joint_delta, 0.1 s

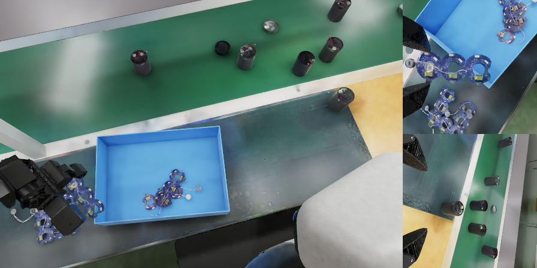R joints 32 -8 -60 -138 -1 44 77, 268 -451 218, 75 30 -59, 36 -93 -2, 92. L joints 91 87 82 -101 -29 -44 -57, 364 461 175, 15 -1 -99, -49 87 -8, 53. Camera 139 166 966, 33 -8 -94, -25 -97 0

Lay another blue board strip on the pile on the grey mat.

L482486521529445412547485
